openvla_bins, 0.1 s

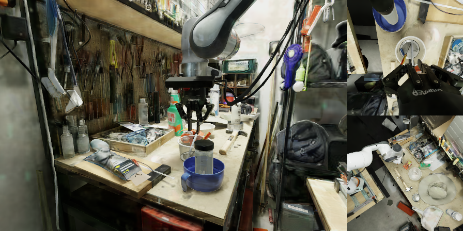R 72 43 603, 2 98 19, -90 -7 44, 28. Camera 260, -2 -98 -19

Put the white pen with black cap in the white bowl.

127 130 128 128 127 128 80
